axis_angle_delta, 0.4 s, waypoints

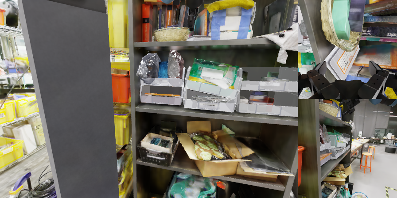R 589 49 84, 73 43 -53, 51 16 84, 85. Camera -94 -382 -96, 65 72 -26, 74 -67 0

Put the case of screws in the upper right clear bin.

position: -1.0 -3.8 -7.1; rotation: -0.06 -0.90 0.43 12.1; gripper: 8.5
